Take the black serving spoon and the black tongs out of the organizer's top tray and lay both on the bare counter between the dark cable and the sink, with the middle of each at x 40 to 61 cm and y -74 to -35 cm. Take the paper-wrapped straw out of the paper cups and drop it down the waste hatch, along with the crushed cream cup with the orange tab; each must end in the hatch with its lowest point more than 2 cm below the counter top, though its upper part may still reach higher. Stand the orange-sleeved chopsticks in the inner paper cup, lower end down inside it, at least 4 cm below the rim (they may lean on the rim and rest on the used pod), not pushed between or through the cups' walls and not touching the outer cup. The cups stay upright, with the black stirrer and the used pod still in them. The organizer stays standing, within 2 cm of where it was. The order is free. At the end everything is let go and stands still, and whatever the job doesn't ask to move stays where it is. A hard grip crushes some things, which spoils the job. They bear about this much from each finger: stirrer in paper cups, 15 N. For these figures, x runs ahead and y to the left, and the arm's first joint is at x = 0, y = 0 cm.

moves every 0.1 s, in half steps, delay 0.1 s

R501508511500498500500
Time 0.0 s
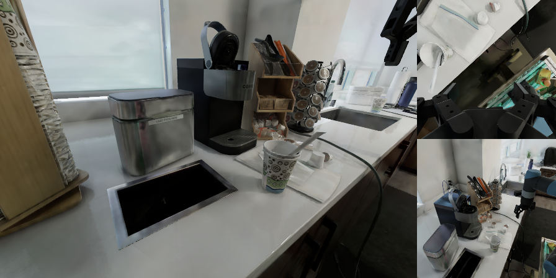C524 R593501330500600497599500487085

R503528544500492500500
R507562590500484500500
R515604638502474501500
R527648678502466501500
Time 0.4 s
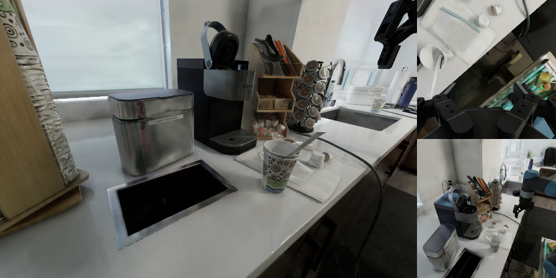C524 R593503334500600498599500490085

R542688703502458501500
R538658661500466500500
R551680661500462500500
R561694651501460498500
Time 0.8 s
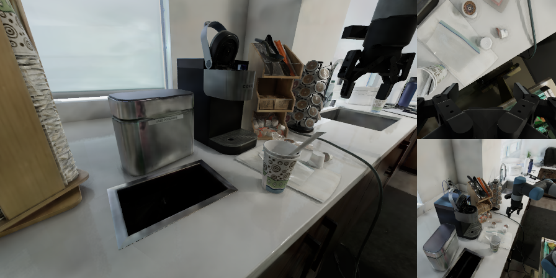C524 R597521356499600499600501505085

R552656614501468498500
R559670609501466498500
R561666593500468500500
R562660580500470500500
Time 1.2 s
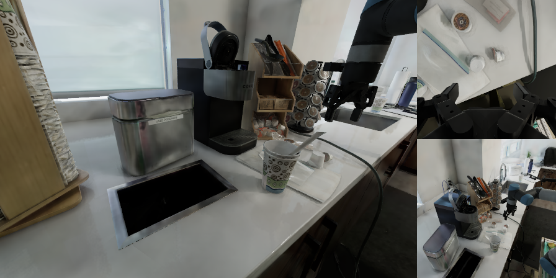C524 R603541372500600500598500519085

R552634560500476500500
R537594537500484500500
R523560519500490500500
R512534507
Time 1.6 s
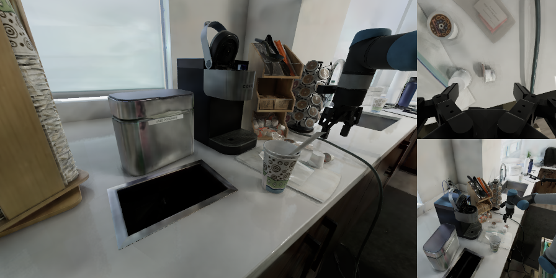C524 R609557381500600501596500530085

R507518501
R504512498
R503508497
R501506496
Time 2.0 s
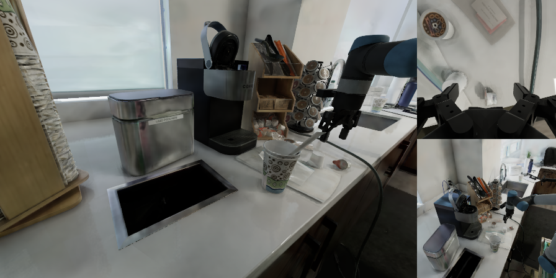C524 R610559382500600501595500531085

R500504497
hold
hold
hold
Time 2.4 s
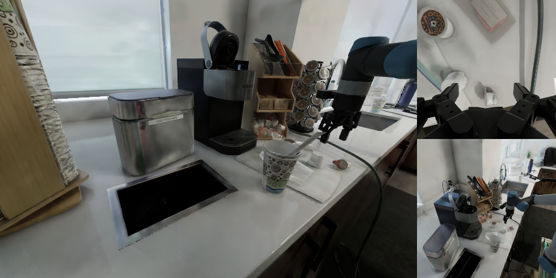C524 R610560381500600500595500531085

hold
R505506491500498500465
R509512482500498500465
R516518474500496500465
R519520469
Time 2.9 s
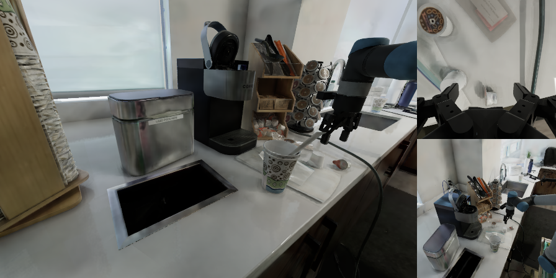C524 R610561381500600500595500532085

R521520468500496500480
R521520468500496500495
R521520468
R518516471
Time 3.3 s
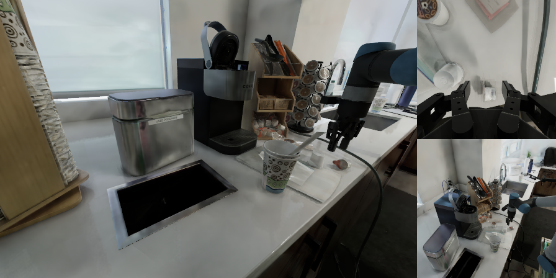C524 R613564376500600499594500533050

R514518476503496500500
R512518482
R510520485
R510520488
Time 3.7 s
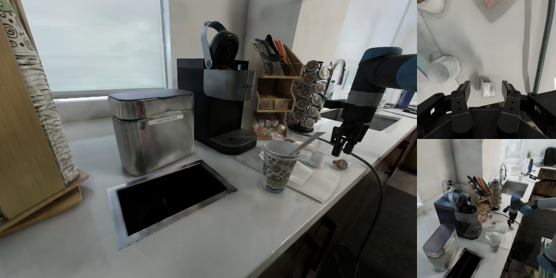C524 R615567373500600499594500534050

R509518489
R508516491
R506516492
R505514494
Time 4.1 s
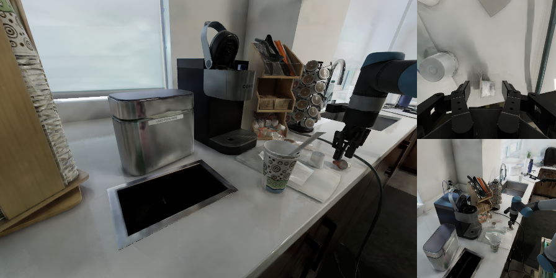C524 R616569372500600500594500535050

R505512494
R504512495500498500500
R504512495
R504510495
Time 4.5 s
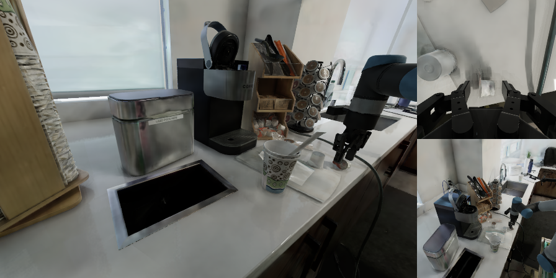C524 R616571371500600500594500535050

R504510495
R503508497
R504508498
R504508498
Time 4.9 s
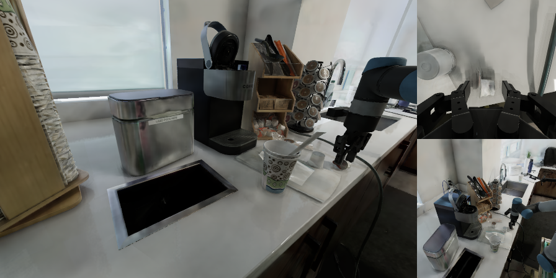C524 R616573370500600500593500536050

R504508498
R503508497
R503508497
R503508497
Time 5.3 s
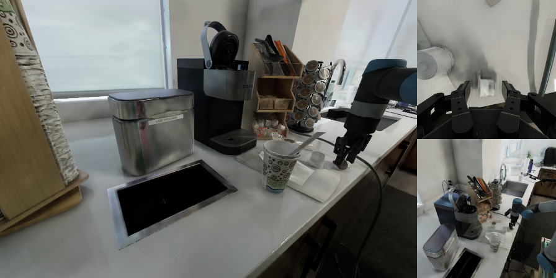C524 R617574370500600500593500536050

R501506498
R501506498
R501506498
R503506500
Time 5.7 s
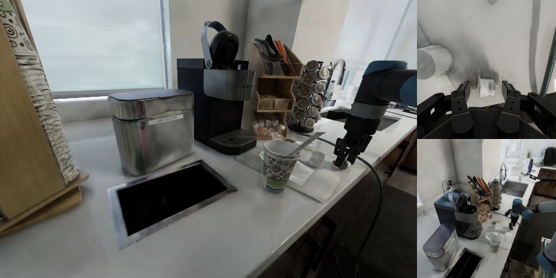C524 R617574369500600500593500536050

R503504500
hold
hold
hold
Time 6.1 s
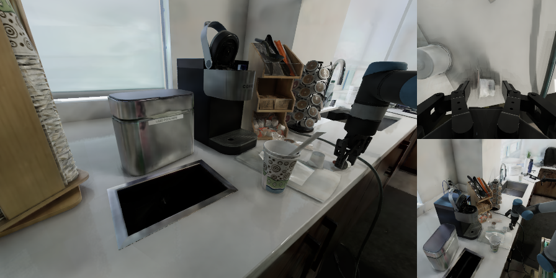C524 R617575369500600500593500536050

hold
R500500500500498500473
R500500500500498500473
R500500500500498500473
hold
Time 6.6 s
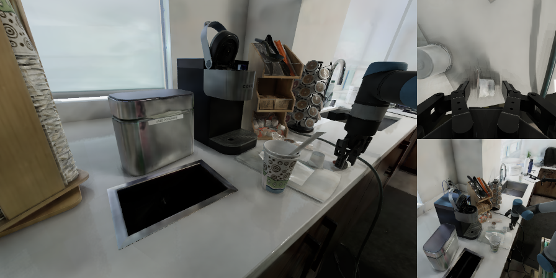C524 R617575369500600500593500536043

R500500500500500500488
hold
hold
hold
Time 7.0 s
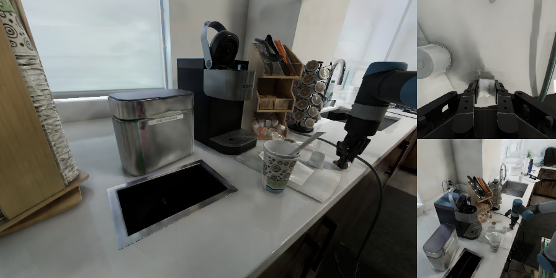C524 R617575369500600500593500536023

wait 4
R500488500
R500476500
R500464500
R500454500
R500448503
R500446503
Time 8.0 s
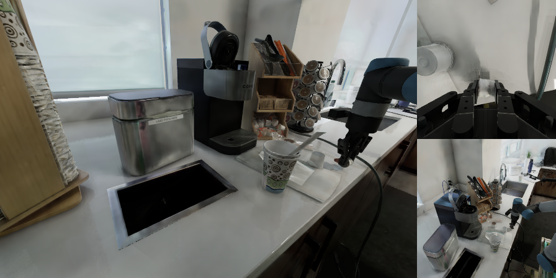C524 R617572369500600499593500536023

R500444503
R500450503
R500462503
R500474503
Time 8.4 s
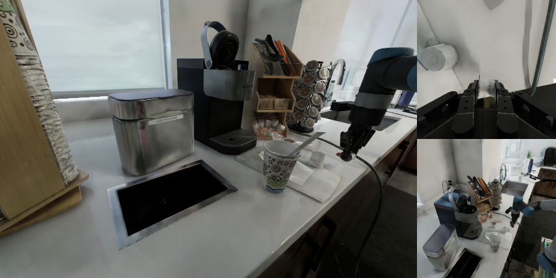C524 R617567369500600499593500536023

R500482503
R500488503
R500490503
R500494503
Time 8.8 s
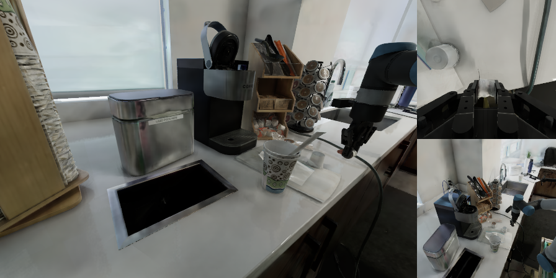C524 R617564369500600499593500536023

R500498500
hold
hold
hold
